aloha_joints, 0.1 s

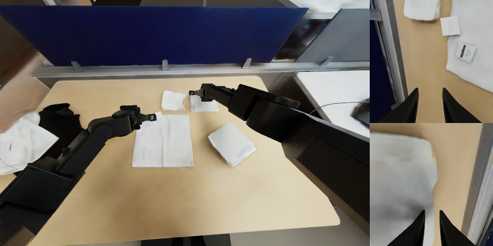R joints -55 5 75 -26 11 17 19, 777 -116 33, 69 3 -72, 72 2 69, 19. L joints 11 -34 -25 107 -24 -43 -47, 548 238 128, 74 3 -67, -67 -3 -74, 32. Torso joints 40. Base. Camera 225 23 593, 50 -2 -87, -1 -100 2
[0.195, -0.597, -0.443, 1.859, -0.416, -0.749, -0.818, 0.32, -0.955, 0.088, 1.312, -0.457, 0.190, 0.297, 0.329, 0.19, 0.040, 0.000, 0.000, 0.000]

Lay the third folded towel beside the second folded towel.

[0.195, -0.597, -0.443, 1.859, -0.416, -0.749, -0.818, 0.32, -0.955, 0.116, 1.312, -0.539, 0.174, 0.336, 0.430, 0.38, 0.040, 0.000, 0.000, 0.001]
